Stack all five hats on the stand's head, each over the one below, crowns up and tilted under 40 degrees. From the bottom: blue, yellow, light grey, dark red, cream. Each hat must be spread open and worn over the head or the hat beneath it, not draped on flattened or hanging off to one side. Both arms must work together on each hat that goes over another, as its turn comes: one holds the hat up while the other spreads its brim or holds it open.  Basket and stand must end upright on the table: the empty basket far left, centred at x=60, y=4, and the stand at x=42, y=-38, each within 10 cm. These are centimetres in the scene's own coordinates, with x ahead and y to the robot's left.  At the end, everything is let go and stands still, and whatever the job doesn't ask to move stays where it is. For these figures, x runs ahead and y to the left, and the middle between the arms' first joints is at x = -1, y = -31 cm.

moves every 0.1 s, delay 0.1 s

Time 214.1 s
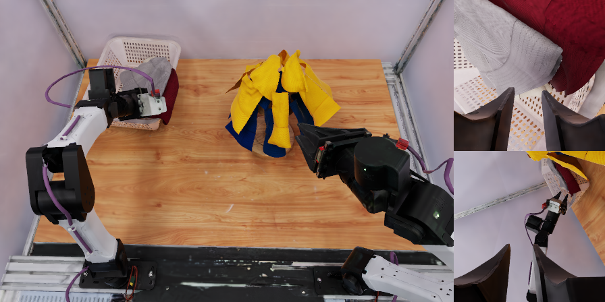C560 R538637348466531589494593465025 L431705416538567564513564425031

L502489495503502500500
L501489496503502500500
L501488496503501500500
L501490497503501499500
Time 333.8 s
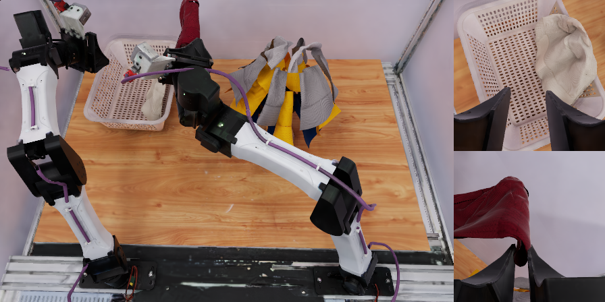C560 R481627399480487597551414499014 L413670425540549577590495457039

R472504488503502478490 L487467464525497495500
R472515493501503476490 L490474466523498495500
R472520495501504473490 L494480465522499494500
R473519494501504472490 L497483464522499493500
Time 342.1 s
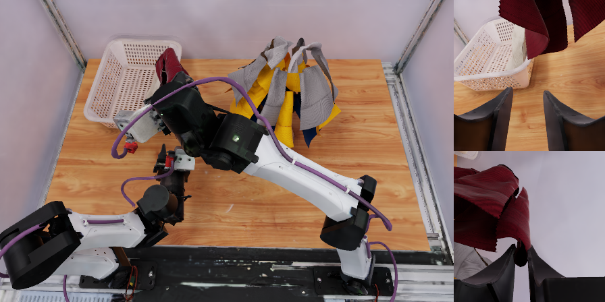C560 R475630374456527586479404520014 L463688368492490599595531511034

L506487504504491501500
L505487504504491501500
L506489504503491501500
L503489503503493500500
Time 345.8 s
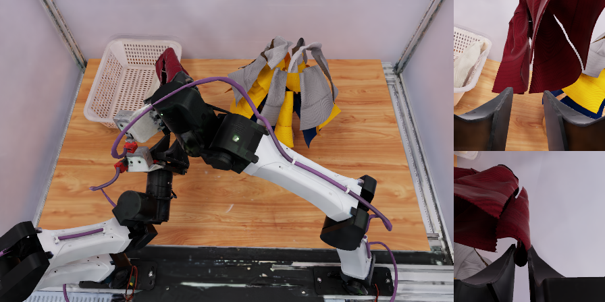C560 R475630374456527586479404520013 L468671365505473596592464485034

L499511501499501503500
L499505501
hold
L500498499
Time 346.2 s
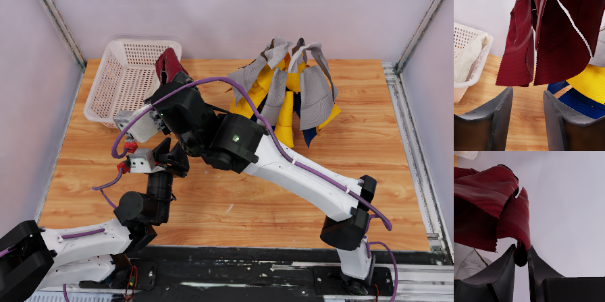C560 R475630374456527586479404520013 L468675365507475596593467485034

L500498499
hold
hold
hold
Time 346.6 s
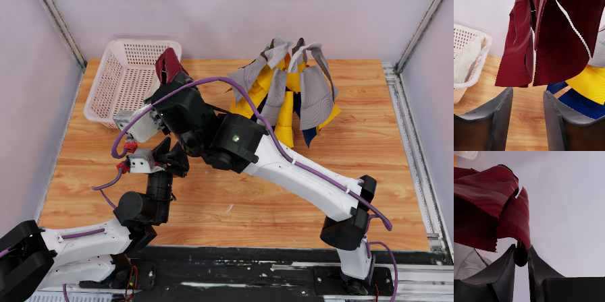C560 R475630374456527586479404520013 L468675365507474596593466484034

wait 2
L499498505
L499497511
L499496516
L501495519
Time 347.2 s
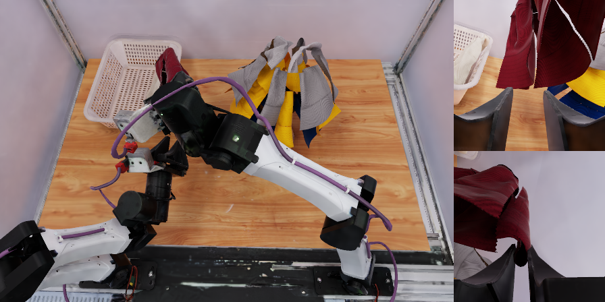C560 R475630374456527586479404520013 L467675366506474596593466485034

L506494515
L508490514
L508490512
L506490514
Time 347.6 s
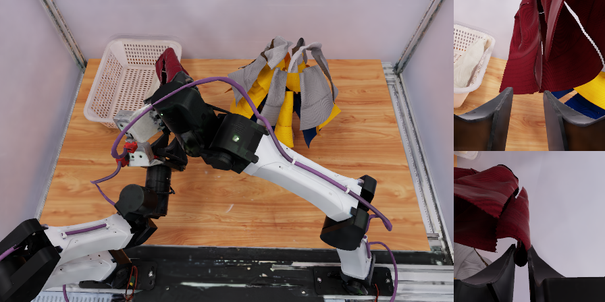C560 R475630374456527586479404520013 L467675369506474596593466485034

L506490514
L506489514
L505489514
L505490512
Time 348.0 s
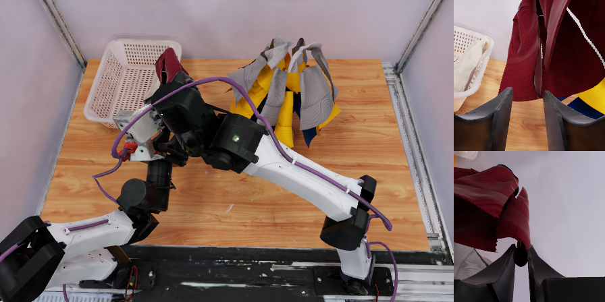C560 R475630374456527586479404520013 L467674373506475596593466485034

L504492509
L504492506
L504492506
L503492506
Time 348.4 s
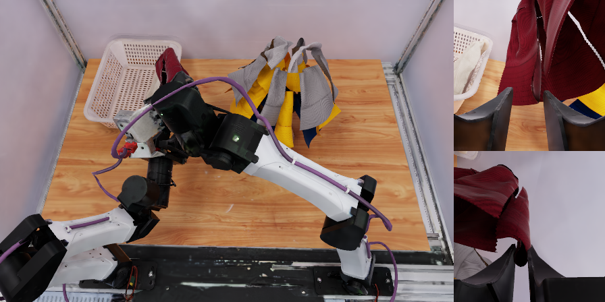C560 R475630374456527586479404520013 L467674373507475596593466485034

L503492506
L502493505
L502496503
hold
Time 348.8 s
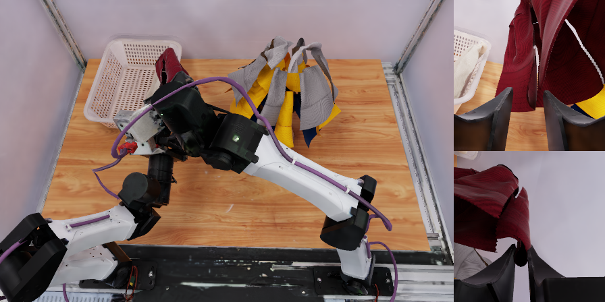C560 R475630374456527586479404520013 L468672375507474596593466484034

hold
hold
hold
hold
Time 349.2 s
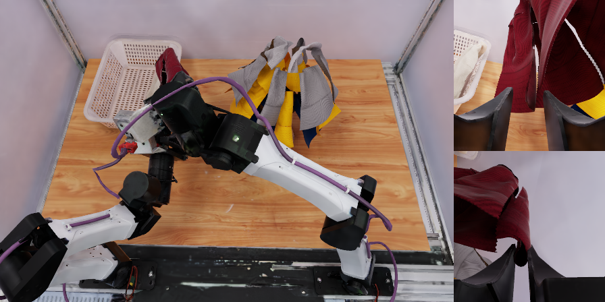C560 R475630374456527586479404520013 L468672375507474596593466484034

hold
L501499501500500500466
L502498502500500500466
L501498502500500500478
L500499501500499501494
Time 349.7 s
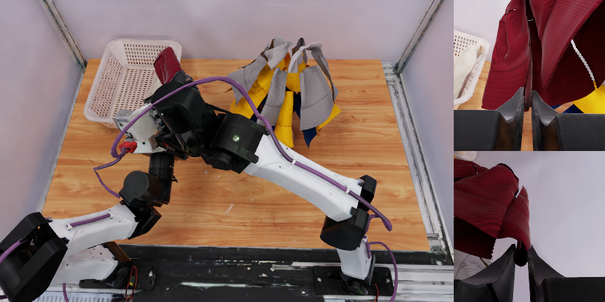C560 R475630374456526586480404519013 L469672375507474596592465484007

R500502500 L499501500500499501494
R500502500 L499501500500499501494
R500502500
R500502500
R500503500
R500502500
R500502500
R500502500
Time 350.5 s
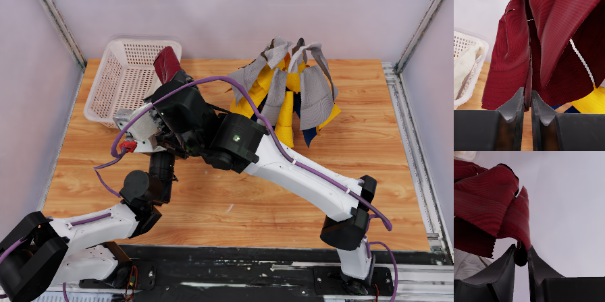C560 R475629374456526586480404519013 L469671375507474596592465484007

R500503500
R500502500
R500503500
R500502500
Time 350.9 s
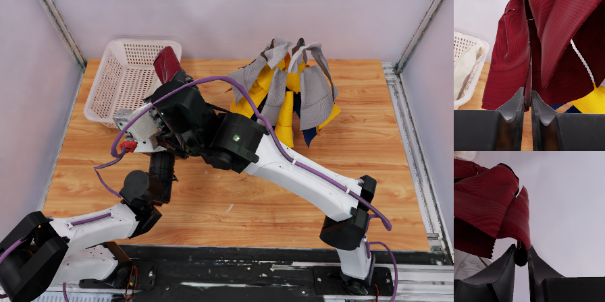C560 R475630374456526586480404519013 L469671375507474596593466484007

R500502500
R498502499 L491503498501500504494
R497502499501500500490 L482506497503500508494
R495502498 L474508495504501512494
R495503499 L469510493504501514494
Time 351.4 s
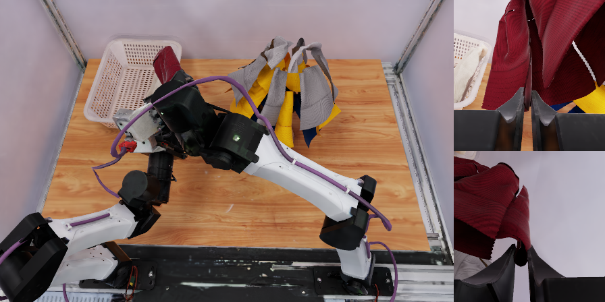C560 R475630374456526586480404519013 L467672375507473596594469484007

R494503499502500501490 L470512492504502515494
R493502498 L474514492503503517494
R494501499503501501490 L476515492503505518494
R495498500503501502490 L478515492503505518494
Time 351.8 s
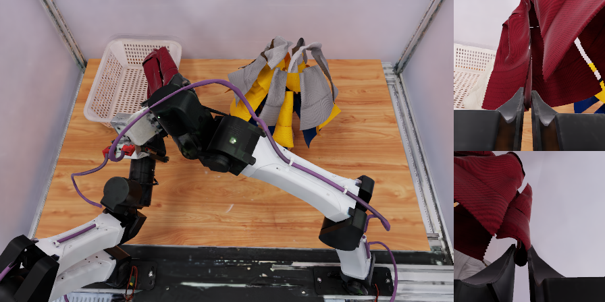C560 R473631373455527585479404519013 L455672374508468594597481485007

R495496501504502503490 L480515492502505517494
R497496503504502503490 L485518493501505516494
R499495505504503504490 L489518494499505515494
R502493505504504504490 L495518495498505511494
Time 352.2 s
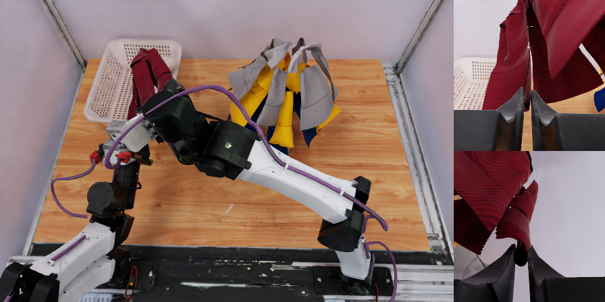C560 R470633370453528584477405519013 L446672373513464592599496484007

R503490506504504505490 L497516495498505510494
R503489506504504505490 L497516495498504509494
R504490507504504505490 L495516495499504509494
R504489507505504505490 L494515495499503509494
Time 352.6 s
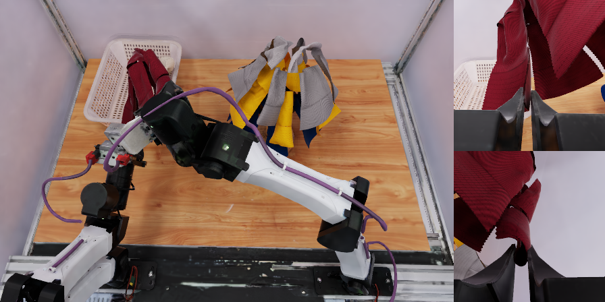C560 R469634370453528584476405519013 L443672373516464592599501483007

R504488506505505505490 L495515495499503508494
R505486506505505506490 L494514494499502508494
R506485506505505506490 L497513494499502507494
R507485507505505506490 L499513495499502506494
